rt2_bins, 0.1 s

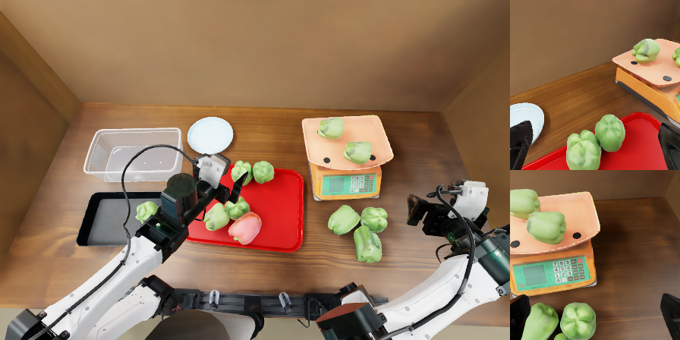R 229 -430 282, 84 -7 -54, -8 -100 0, 95. L 323 67 260, 83 -51 -24, -53 -84 -5, 94. Camera -4 -12 845, 48 2 -88, 3 -100 0

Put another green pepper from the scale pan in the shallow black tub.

0 128 128 128 128 128 128 0 133 106 131 126 128 122 1
